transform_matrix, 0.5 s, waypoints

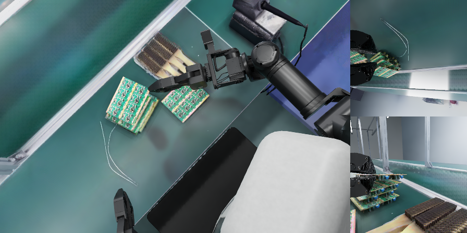R 443 -73 83, 54 81 -21, -13 -17 -98, 2. L 281 197 129, 73 -46 -50, 50 -15 86, 15. Camera 223 52 1030, 12 -12 -99, -71 -70 0
right matrix: 0.830 -0.131 0.543 0.443 -0.558 -0.168 0.812 -0.073 -0.015 -0.977 -0.212 0.083; gripper: 0.002
left matrix: 0.466 0.496 0.733 0.281 0.877 -0.146 -0.459 0.197 -0.120 0.856 -0.502 0.129; gripper: 0.015

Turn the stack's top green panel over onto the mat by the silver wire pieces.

right matrix: 0.830 0.109 0.547 0.432 -0.495 -0.307 0.813 -0.073 0.256 -0.945 -0.201 0.135; gripper: 0.000
left matrix: 0.470 0.488 0.736 0.281 0.875 -0.151 -0.459 0.197 -0.113 0.860 -0.498 0.130; gripper: 0.014
